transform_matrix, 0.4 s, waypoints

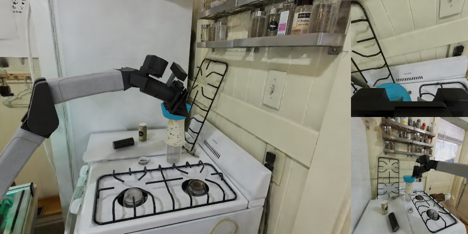R 619 51 261, 91 -7 -40, -19 -95 -26, 31. Camera 232 -559 482, 47 82 -32, 87 -48 5
matrix: 0.359 -0.188 0.914 0.619 -0.312 -0.947 -0.072 0.051 0.880 -0.259 -0.399 0.261; gripper: 0.031

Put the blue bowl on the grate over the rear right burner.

matrix: 0.356 -0.186 0.916 0.619 -0.311 -0.948 -0.072 0.051 0.881 -0.259 -0.395 0.262; gripper: 0.023
